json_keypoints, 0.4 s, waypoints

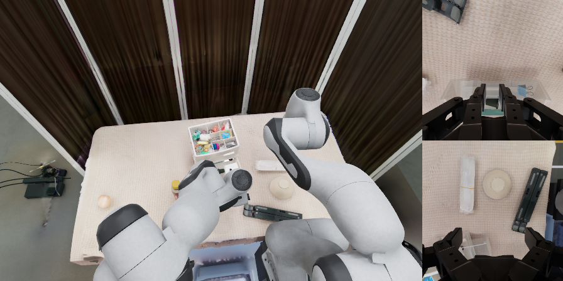R 328 -256 322, 0 2 -100, -100 2 0, 85. L 286 -41 153, 37 6 -93, -18 98 -1, 20. Camera -166 43 1182, 56 -2 -83, -7 -100 -3
{"right": {"points": [328.2, -258.2, 442.1, 380.4, -257.2, 322.0, 275.4, -255.4, 322.3]}, "left": {"points": [241.1, -48.4, 263.9, 282.3, -21.3, 152.6, 289.4, -60.5, 152.9]}}

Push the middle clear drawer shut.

{"left": {"points": [245.8, -42.7, 219.1, 286.6, -14.0, 108.1, 293.9, -53.2, 107.8]}}
